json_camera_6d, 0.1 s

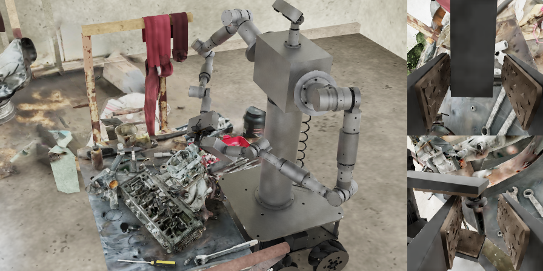R -22 54 2006, -14 85 -51, -74 25 62, 29. L -12 52 2002, -66 -5 75, 65 46 60, 42. Camera 1317, 0 -83 -56
{"right": {"position": [-0.022, 0.054, 2.006], "rotation": [-0.655, -0.465, -0.596, -0.742, 0.246, 0.623], "gripper": 0.029}, "left": {"position": [-0.012, 0.052, 2.002], "rotation": [0.379, -0.886, 0.266, 0.653, 0.460, 0.601], "gripper": 0.042}}

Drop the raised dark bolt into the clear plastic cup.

{"right": {"position": [-0.022, 0.054, 2.006], "rotation": [-0.655, -0.464, -0.597, -0.742, 0.246, 0.623], "gripper": 0.022}, "left": {"position": [-0.012, 0.052, 2.002], "rotation": [0.379, -0.886, 0.266, 0.653, 0.460, 0.602], "gripper": 0.000}}
